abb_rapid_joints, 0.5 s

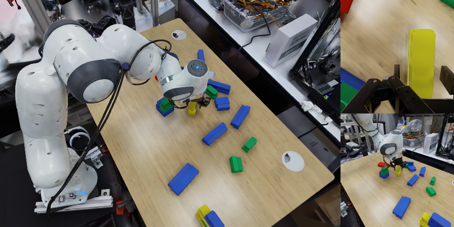R joints 4 20 10 -128 18 158 126, 572 146 48, 14 20 -97, 77 -64 -2, 60. Camera 244 -407 978, 19 50 -85, 94 -35 0
MoveAbsJ [3.7,20.3,9.6,-127.7,18.0,158.1,125.5], vmax, fine, tool0;
g_MoveTo 60.1;

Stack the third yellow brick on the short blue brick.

MoveAbsJ [4.3,24.4,9.9,-126.2,17.8,162.2,125.5], vmax, fine, tool0;
g_MoveTo 59.7;
